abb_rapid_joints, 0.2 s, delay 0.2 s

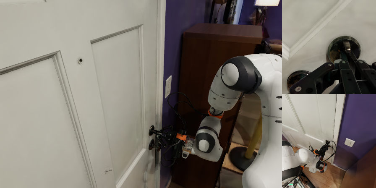R joints -30 26 9 -149 137 97 -46, 561 -17 -71, 94 35 -1, 24 -63 74, 9. Camera 21 501 623, 68 -53 -51, -63 -77 -3
MoveAbsJ [-29.9,25.8,9.4,-148.8,137.4,96.8,-46.0], vmax, fine, tool0;
g_MoveTo 9.5;

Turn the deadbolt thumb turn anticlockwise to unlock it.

MoveAbsJ [-29.9,25.8,9.4,-148.8,137.4,96.7,-46.0], vmax, fine, tool0;
g_MoveTo 49.6;
